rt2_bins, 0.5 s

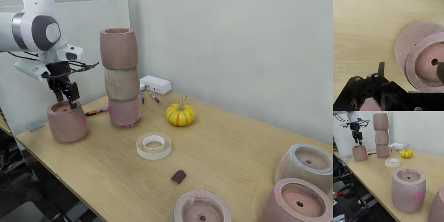R 411 322 168, 0 3 -100, -1 100 3, 77. Camera 76 -368 556, 69 50 -52, 59 -81 0

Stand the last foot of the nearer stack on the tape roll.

0 128 131 115 128 128 129 35
